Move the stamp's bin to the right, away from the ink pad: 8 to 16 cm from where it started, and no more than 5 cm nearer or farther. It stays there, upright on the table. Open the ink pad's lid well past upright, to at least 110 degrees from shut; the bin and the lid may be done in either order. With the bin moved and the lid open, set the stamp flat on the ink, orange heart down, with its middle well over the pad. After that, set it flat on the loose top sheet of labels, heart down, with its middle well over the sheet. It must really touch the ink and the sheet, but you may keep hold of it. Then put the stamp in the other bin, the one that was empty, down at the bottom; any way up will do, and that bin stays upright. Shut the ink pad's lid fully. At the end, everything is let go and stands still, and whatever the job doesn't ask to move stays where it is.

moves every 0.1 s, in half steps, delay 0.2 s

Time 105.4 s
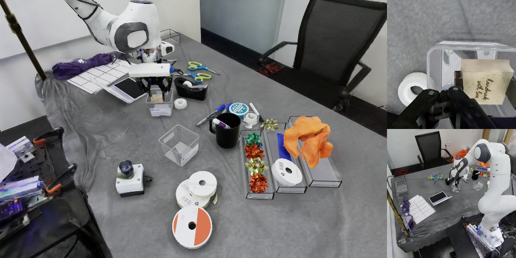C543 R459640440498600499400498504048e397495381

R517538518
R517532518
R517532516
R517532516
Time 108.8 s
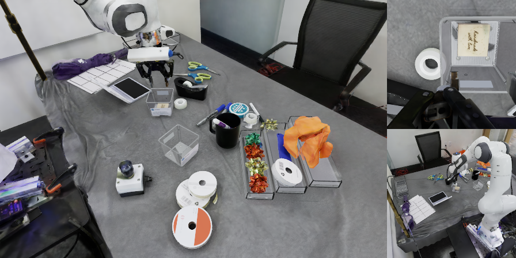C543 R460626447502600501401502510056e391490381

R380440486497526503500
R378446485498526502500
R376454485498528502500
R381460484498528502500
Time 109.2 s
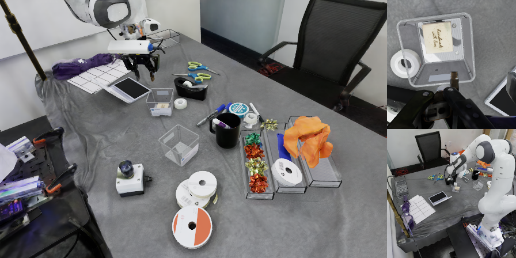C543 R445619449501600501403501523056e381483380

R381470484498528502500
R383478484498528500500
R384484487498530500500
R386492487498530498500
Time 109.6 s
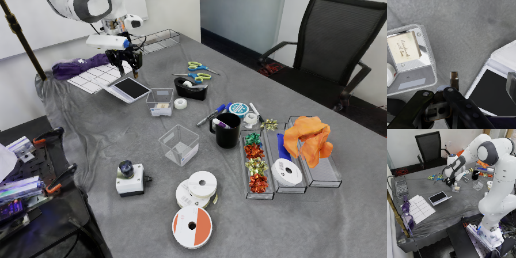C543 R432617451500600500406500534056e373479379

R388498488500530498500
R390502488500528498500
R394510487500528498500
R397516485500528498500
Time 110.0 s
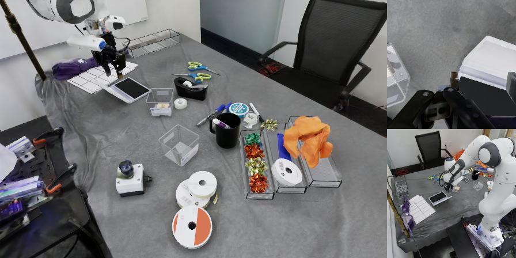C543 R415619453499600500413499548056e367476379

R401522484498528498500
R405528485498526498500
R409534486498526498500
R417536486498522498500
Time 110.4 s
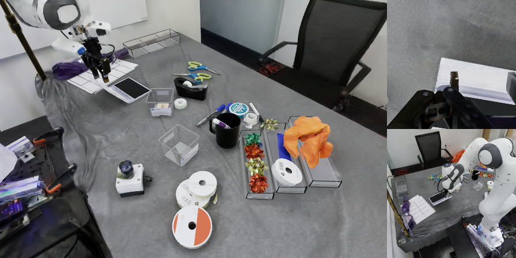C543 R400623454499600500420499560056e364476380

R440530485498516498500
R459534489498512500500
R475536492498510500500
R481540494498508500500
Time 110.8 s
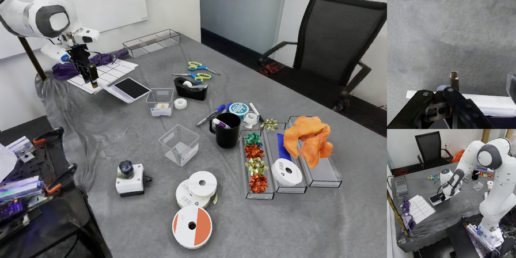C543 R390628455499600501426499567056e364477383

R487532493498506500500
R495528495
R503522497
R506518499
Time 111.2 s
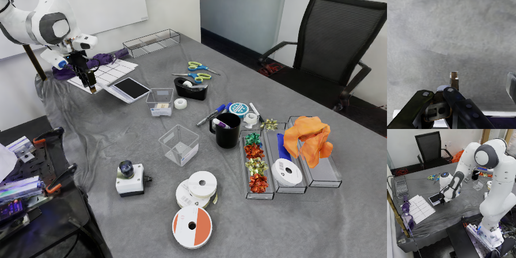C543 R387633455499600500428499570056e367479386

R508516500
R506516499
R506516499
R504514499
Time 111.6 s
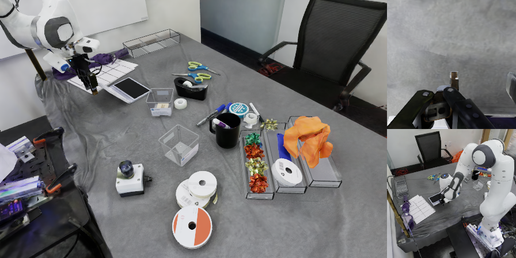C543 R388637456499600500429499570056e370481388

R503508497
R503504495
R501498494
R502496492
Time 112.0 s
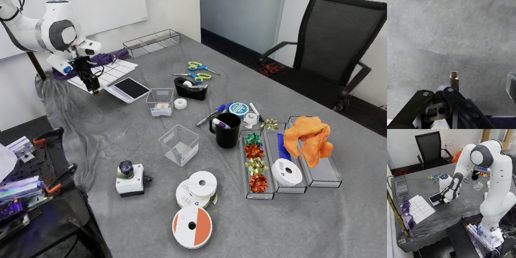C543 R389639457499600500429499570056e371482390

R500494492
R500494492
R500494492
R500494492
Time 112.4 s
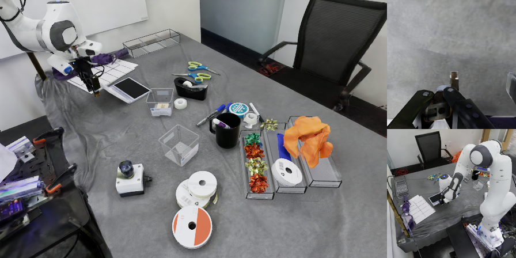C543 R389639457499600500429499570056e372483390

R500494492
R500494492
R500494492
R500494492
R499496494
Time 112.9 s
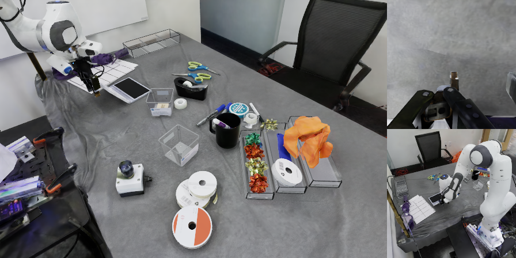C543 R389639457499600500429499570056e371482390

R499498496
hold
hold
hold
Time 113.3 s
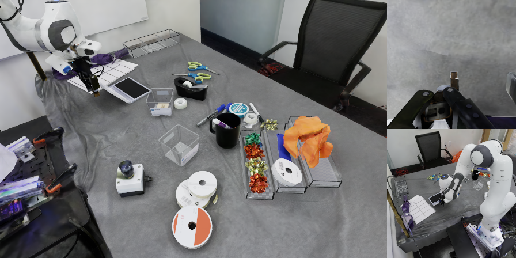C543 R389638456500600500429500570056e371482390

hold
R510500510
R520500521
R530490531
R537480539
R543468546
R550458554
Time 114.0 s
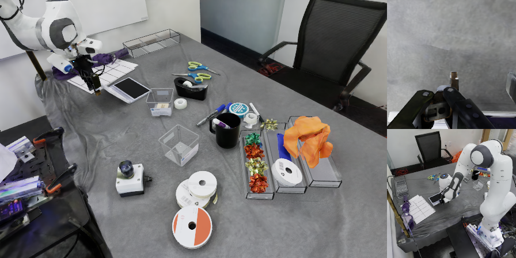C543 R391637458501600500429500571056e371482390

R558458564
R564462571
R566472574501496506500
R565492578501496506500
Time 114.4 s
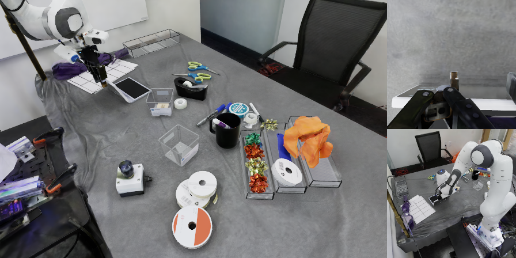C543 R400630465503600499430502571056e371482390

R564510582502496509500
R549524566502496511500
R553540565500496510500
R559552566500496508500
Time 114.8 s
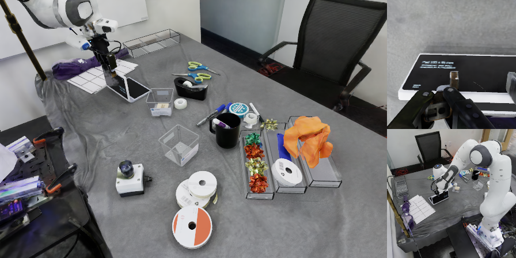C543 R408626474504600500430503571056e373484391

R551548558500496508500
R550560560501496506500
R550568560499494506500
R547576557499494506500
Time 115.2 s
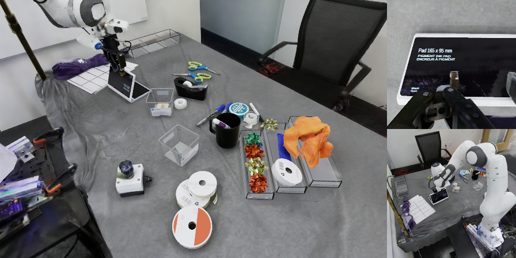C543 R415630481502600500431501572056e380491397

R543582555499494506500
R530566541499494504500
R523560534499494504500
R520556531499494504500
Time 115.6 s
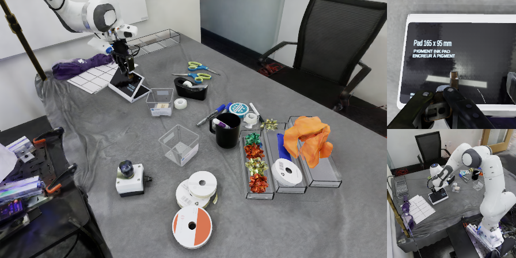C543 R421638487501600500430501572056e385498402

R517542526
R516542522
R514542520
R513540517
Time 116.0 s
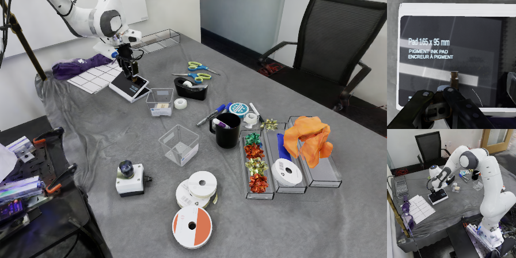C543 R422643489501600500430501572056e388503405

R511540515
R511536515
R511534515
R511530515
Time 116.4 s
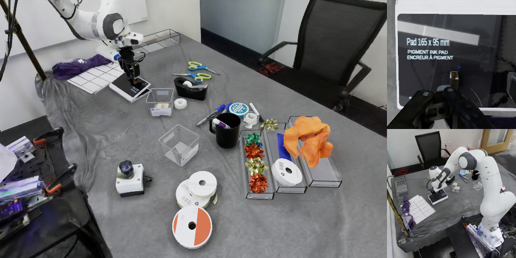C543 R423646490501600499430501572056e389505406

R509528514
R509526514
R507526514
R507526514
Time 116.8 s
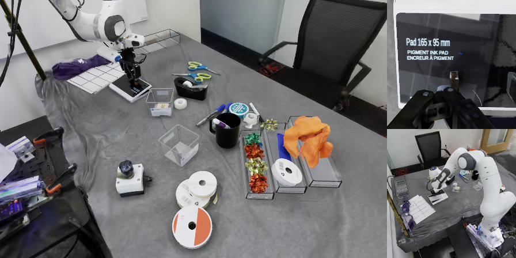C543 R423648490501600499430501572056e389506407

R508526512
R508526512
R508524512
R508524512
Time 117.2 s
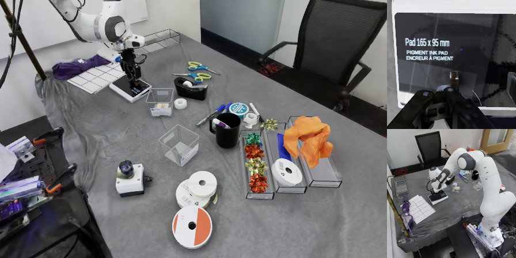C543 R423649490501600499430502571056e389507408

R508524512
R506526511
R506524511
R504520511
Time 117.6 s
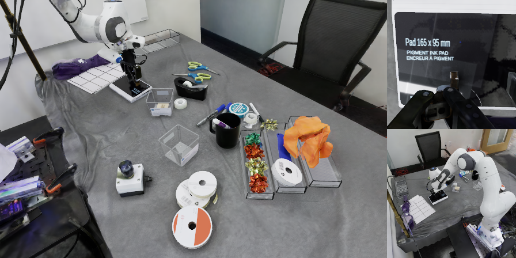C543 R424649490500600498430501571056e390508408

R506518511
R506516511
R506514511
R504514509
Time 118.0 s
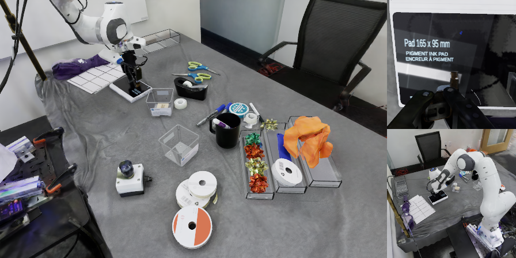C543 R424651490500600498430501571056e390509409

R504512509
R504512509
R503508507
R501508504
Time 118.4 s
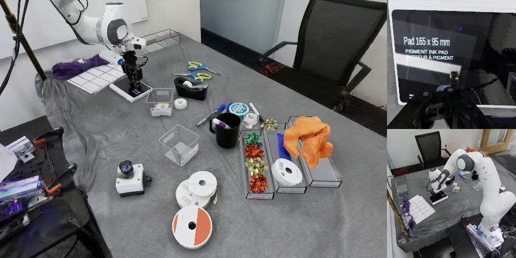C543 R424651491500600499429501570056e390509409

R500508502
R498508500
R498508500
R498508500
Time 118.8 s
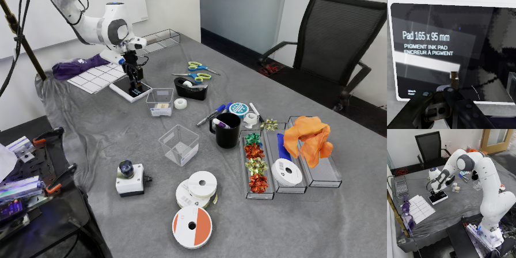C543 R425651492500600499428501570056e390510409

R493472494502502500510
R488434489502502500510
R483398484502502502519
R477366476500502502511
R469348463497502503521
R466344451495500503512
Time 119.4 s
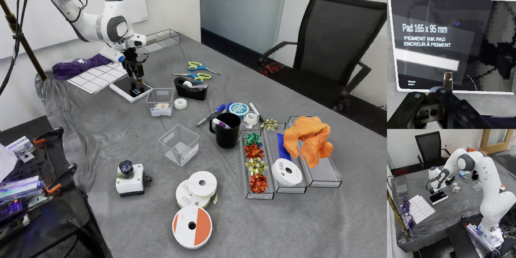C543 R425644494501600502429499570077e389506407

R468382450495500503511
R472424451493500503500
R475462456493500503500
R476482460495500505500
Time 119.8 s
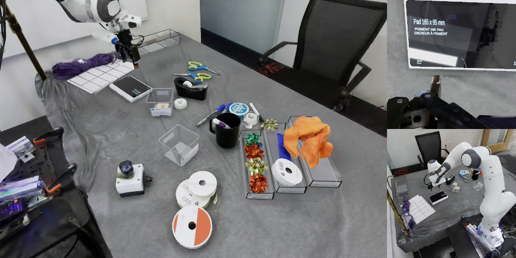C543 R424628493502600502429499570089e385497402

R479488467495502505500
R482484471497502505500
R487480477
R492482482
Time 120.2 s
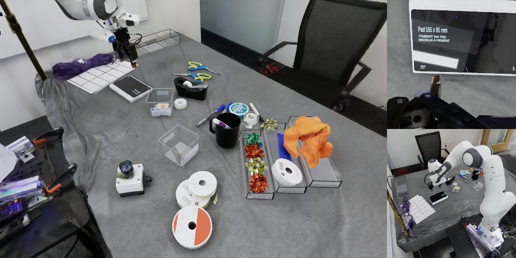C543 R422627491501600501429500570089e383495400

R494486489
R497494495
hold
R500504502
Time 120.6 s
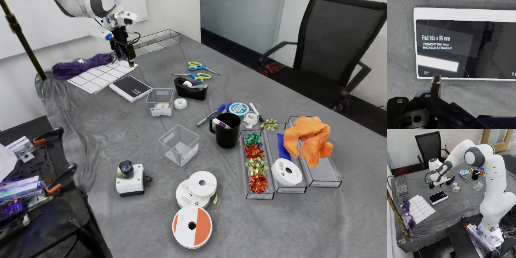C543 R421624488500600500429500570089e382492398

R501506504
R503504505
R503504505
R503504505
R503504505
R503504505
R503504505
R503504505
R503504505
R503502505
R505502505
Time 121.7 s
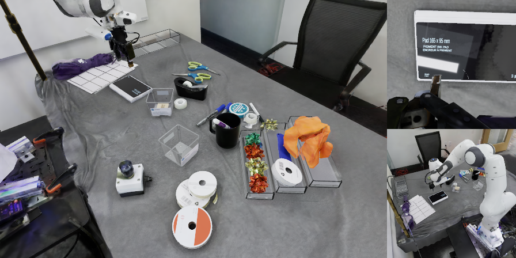C543 R420625487499600500429500570089e382492397

R503500505
R503500503
hold
hold
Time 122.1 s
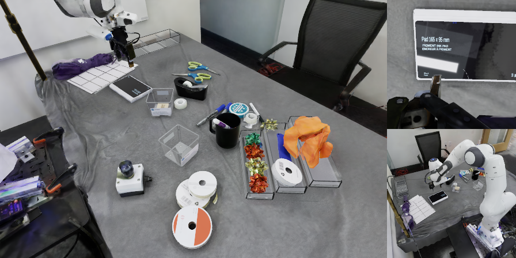C543 R421625488499600500429499570089e382492398

hold
hold
hold
hold
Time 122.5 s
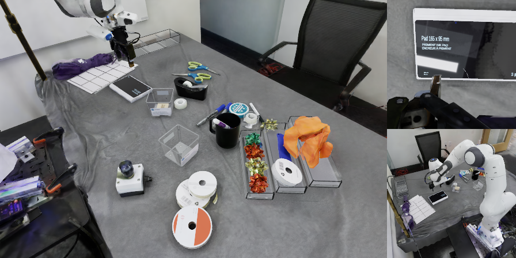C543 R421625488499600500429499570089e382492398

hold
hold
hold
hold
